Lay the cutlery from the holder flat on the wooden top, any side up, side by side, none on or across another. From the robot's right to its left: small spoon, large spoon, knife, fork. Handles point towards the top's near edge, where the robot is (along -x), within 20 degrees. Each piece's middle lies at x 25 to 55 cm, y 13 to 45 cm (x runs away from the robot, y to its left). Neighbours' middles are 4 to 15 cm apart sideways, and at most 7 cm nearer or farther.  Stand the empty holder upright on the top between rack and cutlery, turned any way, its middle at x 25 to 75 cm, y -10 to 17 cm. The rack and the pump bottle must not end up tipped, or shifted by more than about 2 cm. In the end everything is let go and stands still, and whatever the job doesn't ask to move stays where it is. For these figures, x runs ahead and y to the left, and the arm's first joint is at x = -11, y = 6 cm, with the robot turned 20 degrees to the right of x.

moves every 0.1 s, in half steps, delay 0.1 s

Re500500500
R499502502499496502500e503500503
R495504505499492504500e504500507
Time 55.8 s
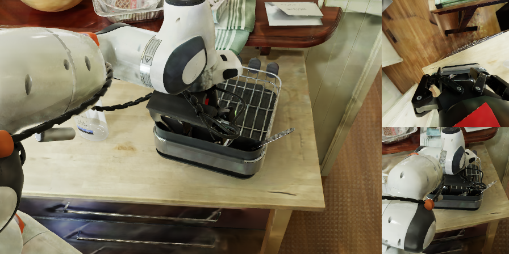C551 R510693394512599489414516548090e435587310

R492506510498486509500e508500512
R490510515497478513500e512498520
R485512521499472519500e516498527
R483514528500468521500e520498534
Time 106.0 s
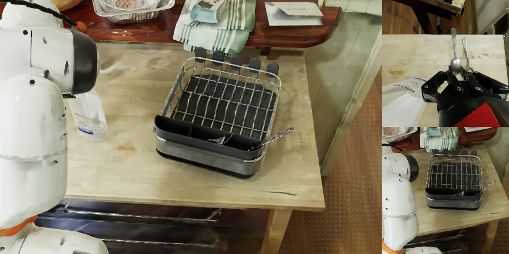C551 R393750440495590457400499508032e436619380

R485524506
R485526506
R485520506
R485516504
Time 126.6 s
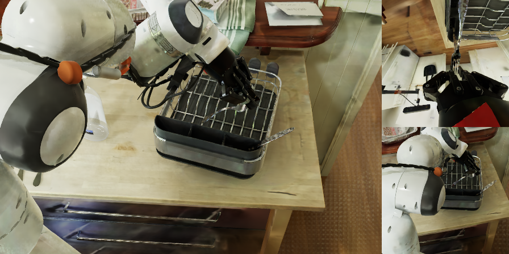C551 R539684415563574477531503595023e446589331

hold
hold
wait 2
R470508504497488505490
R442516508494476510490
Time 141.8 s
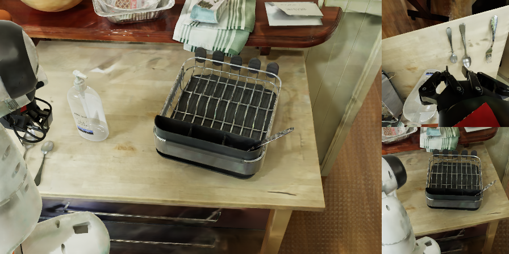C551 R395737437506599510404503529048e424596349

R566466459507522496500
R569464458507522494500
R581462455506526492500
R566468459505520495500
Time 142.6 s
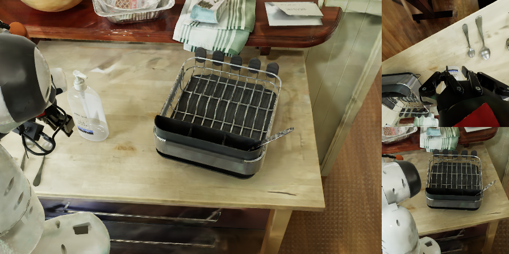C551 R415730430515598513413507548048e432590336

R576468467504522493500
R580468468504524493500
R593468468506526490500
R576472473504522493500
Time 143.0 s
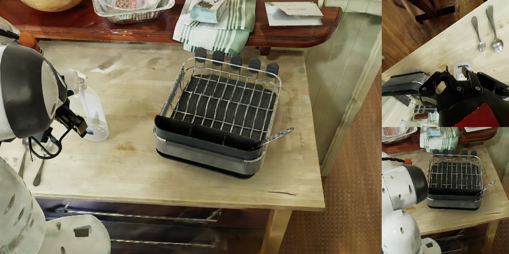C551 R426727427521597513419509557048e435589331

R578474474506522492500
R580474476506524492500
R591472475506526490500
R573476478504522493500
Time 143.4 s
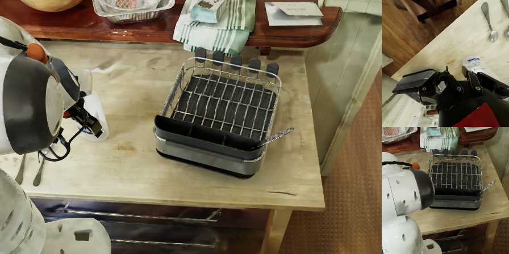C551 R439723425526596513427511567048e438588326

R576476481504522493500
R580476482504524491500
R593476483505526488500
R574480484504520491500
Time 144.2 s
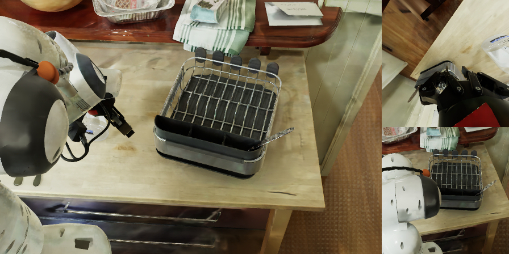C551 R461719423535593510442513581048e440588322

R579474493504522491500
R581474494506524490500
R592472494505526488500
R573478494504520491500
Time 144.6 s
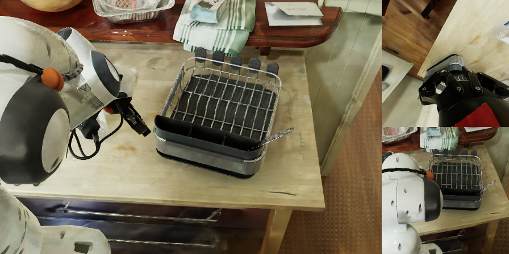C551 R474716422540591508453513587048e441588321

R578478495504520491500
R582480496504522491500
R592478495505526488500
R574484498504522491500
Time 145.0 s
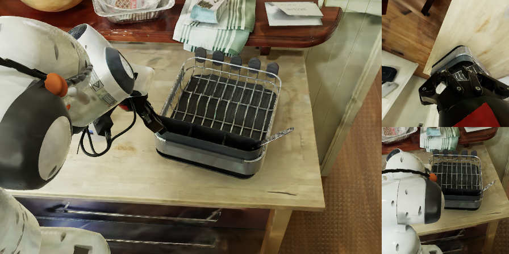C551 R484713421544590506461513591048e442588321

R579486499503522489500
R581486501503524489500
R594484501503526489500
R575490502502520491500
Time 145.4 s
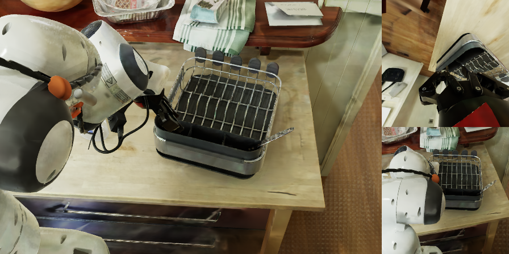C551 R495711420548588503472512595048e443588322

R579490501502522491500
R583488502501524489500
R594486501503526489500
R576490504502520491500
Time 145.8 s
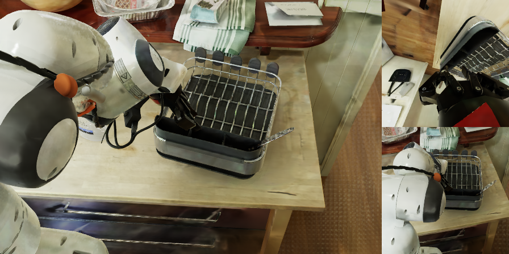C551 R507708420551586500483511598048e444588325

R580490503502520491500
R583488502501522489500
R596486501503526489500
R577490502502522491500
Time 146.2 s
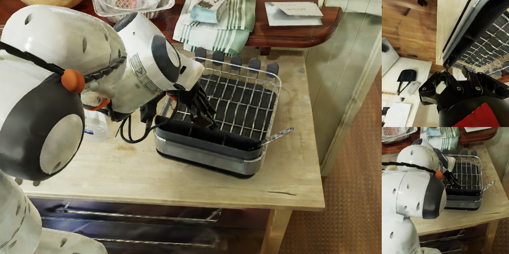C551 R520706419555584495495509599048e446589329

R580490503502522491500
R582490503501522489500
R584488504503524489500
R576490504502520491500
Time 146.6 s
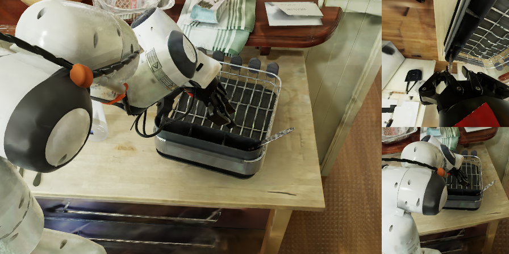C551 R529704418557582491504508600048e447590332

R565504503502518491500
R552514502502516493500
R542522501500516494500
R536524503500512494500
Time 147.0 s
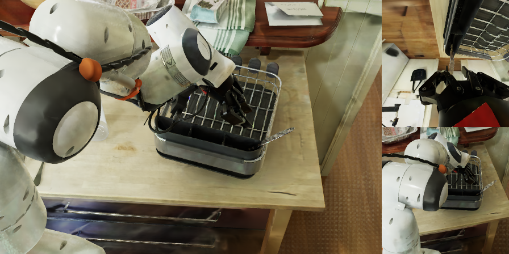C551 R538703418559580488513506599048e449591336

R532520504501510496500
R528518503501508496500
R526514503501508496500
R526514503501508496500
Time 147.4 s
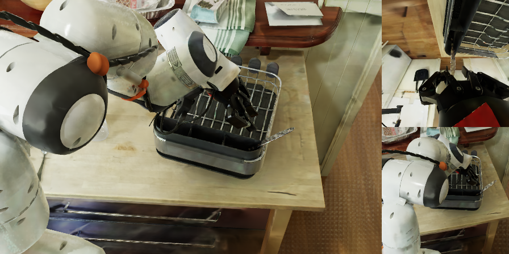C551 R542706417559579485517506598048e451593340

R524514504501508496500
R520512505501506498500
R516508504
R512506505
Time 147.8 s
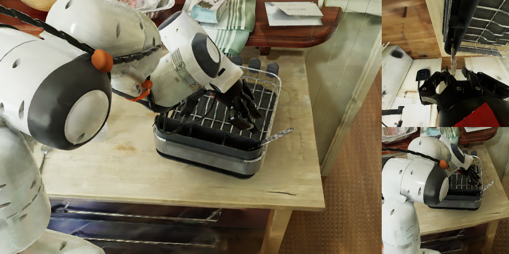C551 R544707417560578483520505598048e452593342

R508504506
R508504506
R505504505
R505504505
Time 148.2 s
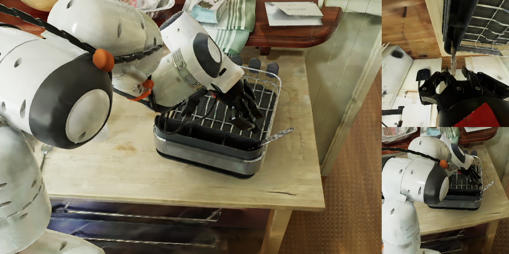C551 R545707417560578483521505598048e452594343

R504504505
R500504506
R497502505
R497502503
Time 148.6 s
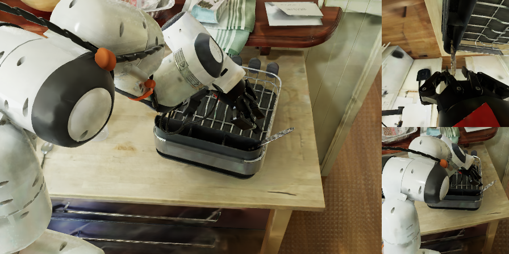C551 R546708417560578483522505598048e452594344

hold
hold
hold
R513520494500496500500
R524538489
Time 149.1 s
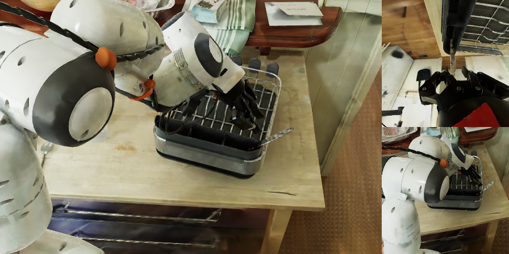C551 R546708418560578483521505598048e452594344

R523540487
R527548484
R525544487498496501500
R524538489
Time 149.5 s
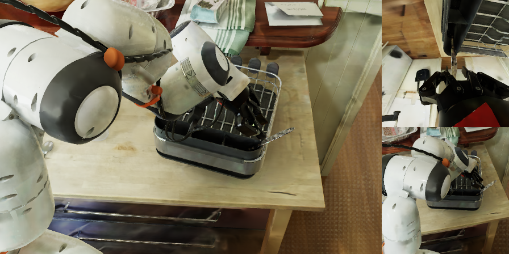C551 R549713416560578484520505598048e454596346

R523532492
R517522495
R518516497
R518512499
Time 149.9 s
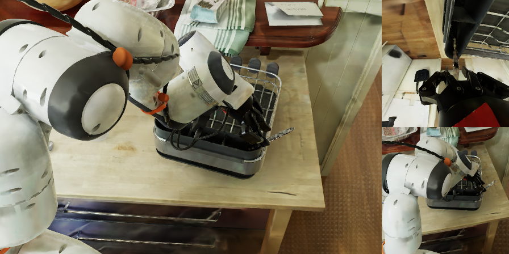C551 R551718415560578484519506598048e456597349

R518512499
R520514499
R520516499
R518514499
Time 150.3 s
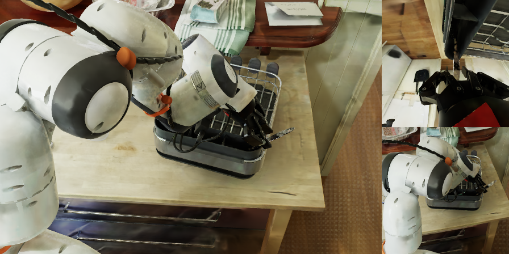C551 R553720414560578484519506598048e457598350

R515508500
R511504501
R509500502
R508498500
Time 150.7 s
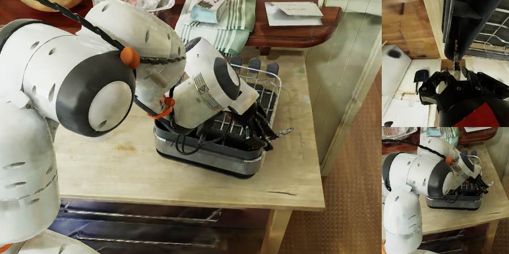C551 R554722414560578484519506598048e458599352

R506498500
R506498500
hold
hold
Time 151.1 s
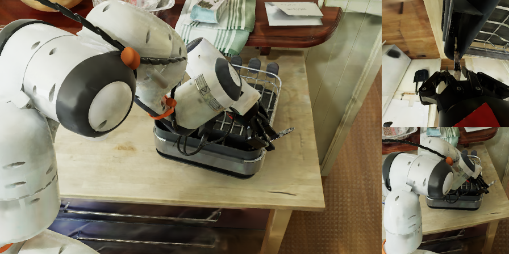C551 R555722414560578484519506598048e458599352

hold
hold
hold
hold
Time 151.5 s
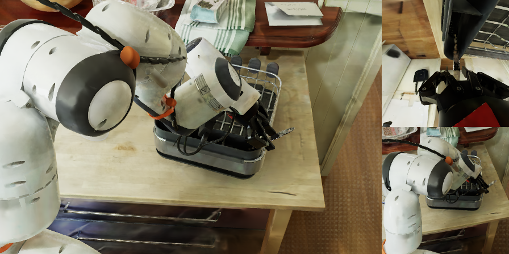C551 R555722414561578484518506598048e458599352

hold
hold
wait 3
R499500498500500500460
R499500498500500500460
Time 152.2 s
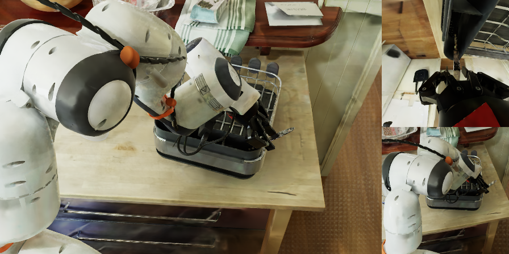C551 R555722414561578484518506598044e458599352

R499500498500500500460
R499500498500500500467
R499500498500500500476
R499500498500500500486
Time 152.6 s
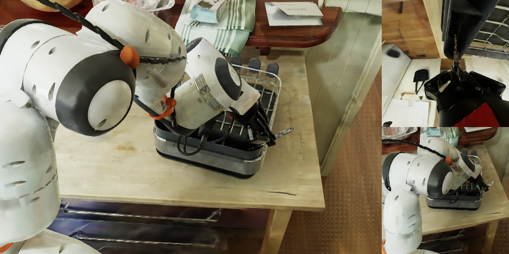C551 R555722414561578484518506598014e458599352

R499500498500500500488
R499500498500500500488
R498500499500500500488
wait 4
R508482498
R518464497
R534430495
R548398493
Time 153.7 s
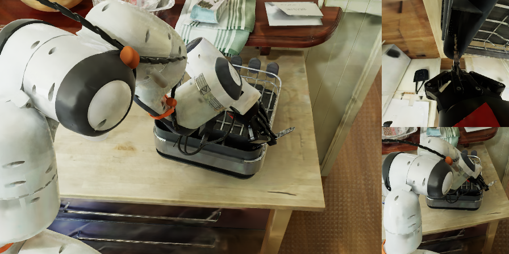C551 R556721414561577484519505598013e458599351

R549364491
R544344488
R530332488497500505490
R518330489498500507490
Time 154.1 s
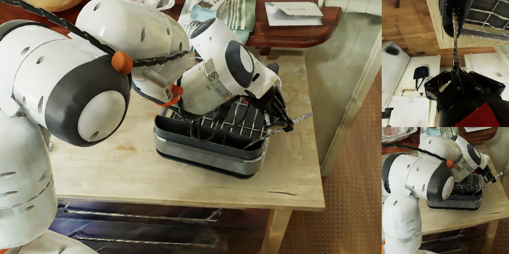C551 R564704414563576485519503598013e457596346

R504380491496498507490
R494430493496498509490
R486474495496498509490
R485498498494500510490
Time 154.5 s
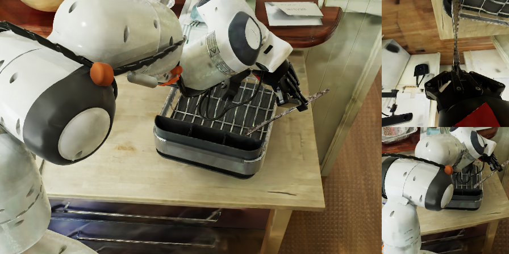C551 R568685413563576486519502598013e454593338

R485502498494500508490
R485502498494498508490
R490498501495498505490
R496496501
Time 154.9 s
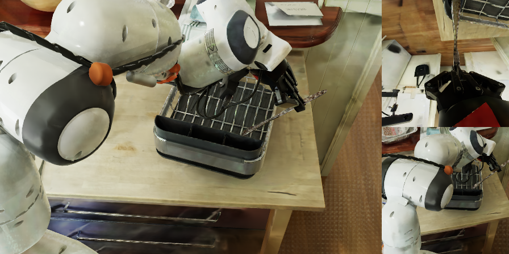C551 R565686413561578485519505598013e454593338

R502494499
R504494499
R504496499
hold
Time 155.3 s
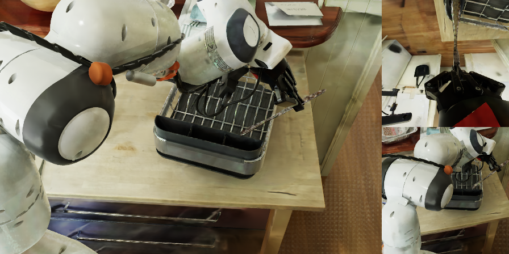C551 R566686413561578484518506598013e454593338

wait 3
R471504500499494504490
R440510502498486507490
R430512501496484507490
R410516496496480509490
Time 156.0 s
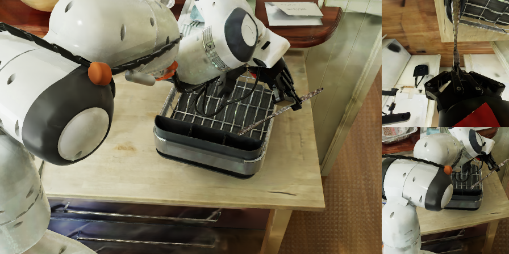C551 R563686414560578485515507599013e453592337

R398516493495478512490
R390516491495476512490
R412512489496480509490
R410512489496480509490
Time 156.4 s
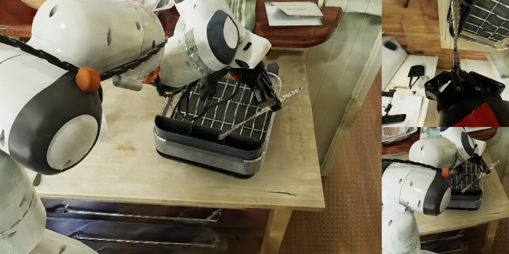C551 R551688416558581489505510599013e450590333

R406514489494478510490
R396518491495476512490
R412516491496482509490
R410516489497482511490
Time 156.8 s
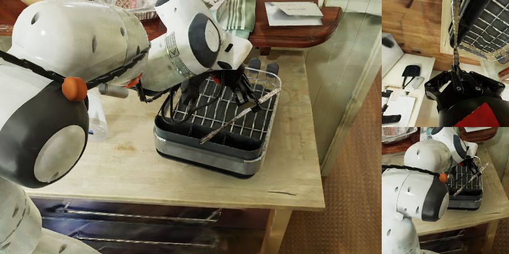C551 R538690416555583493493513599013e447589327

R406518489497480511490
R395520489495476512490
R414516490496480509490
R411516491496480509490
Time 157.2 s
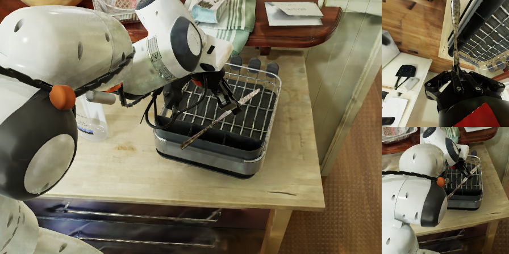C551 R528692416552585495484515598013e445588322

R406516490497480511490
R396520491495478512490
R414516490496482509490
R412516489496482509490
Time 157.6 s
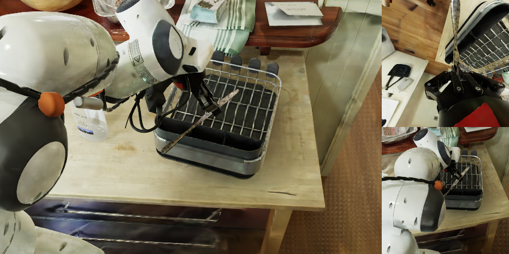C551 R516694417549587498474517595013e442588318

R410516489495480512490
R400518490495476512490
R418514489496482509490
R414516488496482509490
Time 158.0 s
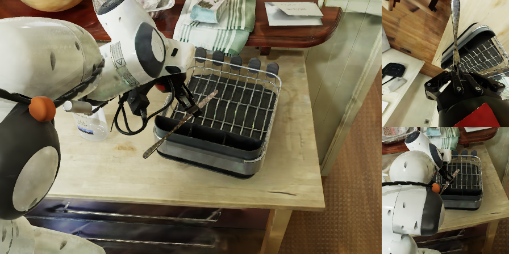C551 R504696417545589500464518592013e441587315

R411516487495480512490
R400518490495478512490
R420514489496482509490
R416516490496482509490
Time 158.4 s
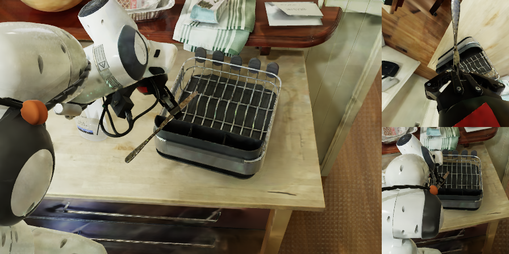C551 R490699418540591502453519586013e439587312

R414516488495480512490
R404518489495478512490
R422514488496482509490
R418516489496482509490
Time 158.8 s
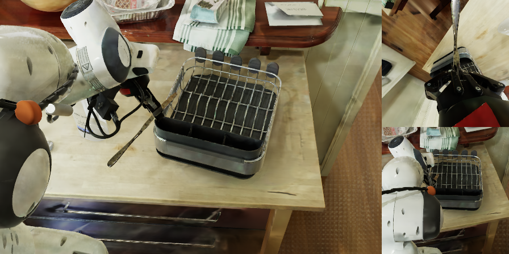C551 R480701418536593503445519582013e438587310

R416516488494480510490
R404518489495478512490
R423514490496482509490
R423516490496482509490
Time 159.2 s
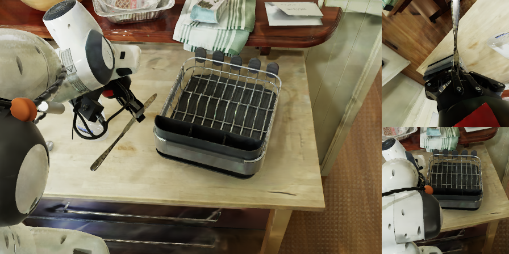C551 R468703419532595504436518575013e438587309

R418516489494482510490
R408518490495478512490
R425514490496484509490
R423516490494482510490
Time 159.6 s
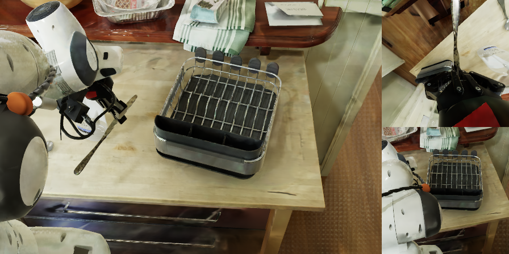C551 R454705419526596505428517567013e438587309

R421518491494482510490
R411520493492478510490
R429518492494484508490
R426522495494484508490
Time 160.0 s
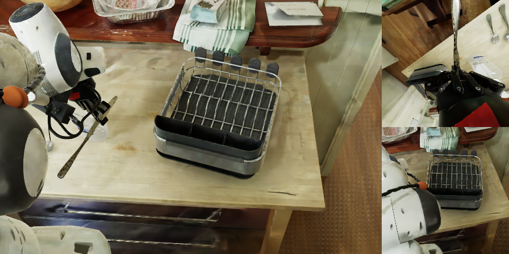C551 R444706419522597505421515560013e437587309

R423526498494482510490
R411528500492480510490
R428524503494484508490
R427526512494484510490
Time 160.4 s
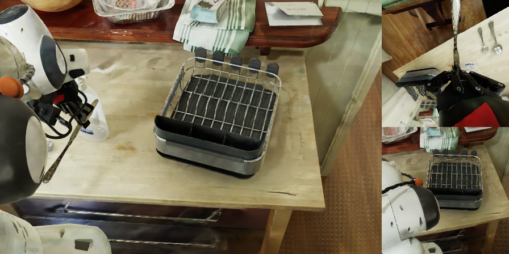C551 R433708418518598504415514551013e437587311

R425530521494482510490
R414534528495480512490
R431532527496484509490
R428538534496484509490
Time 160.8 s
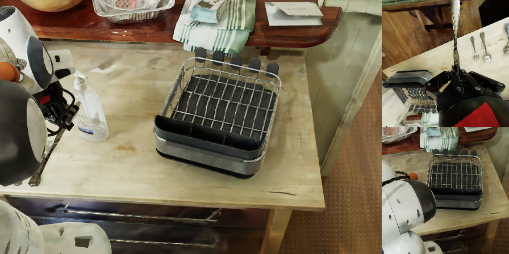C551 R422711418514599502410512542013e436587315

R428542539497482511490
R418546543497480511490
R434540539496484509490
R435544543496484509490
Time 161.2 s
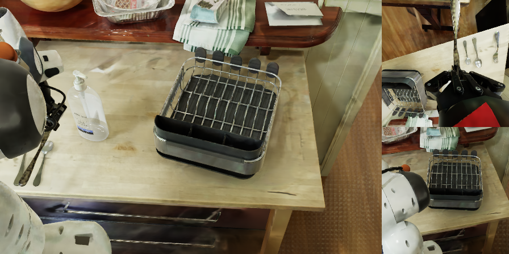C551 R411715421509600500406509533013e434588323

R433548550497482511490
R428554555497480511490
R442548547496486509490
R441552551496488509490
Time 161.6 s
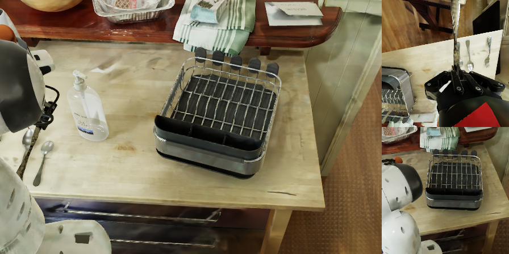C551 R401721426504600497403505522013e431590333

R439556556498488509490
R432560562498486509490
R446550552500490506490
R443554555499494504490
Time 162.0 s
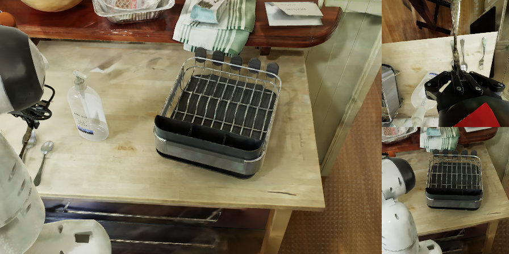C551 R394726431501600496401502515013e428592342

R441556558
R432560562
R446550552
R444554555504506499490
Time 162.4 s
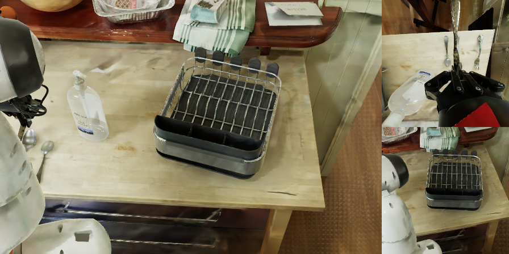C551 R385732437499600494401500511013e425597352

R441556558504508499490
R434560564506508498490
R449552556505508496490
R447556558505508496490
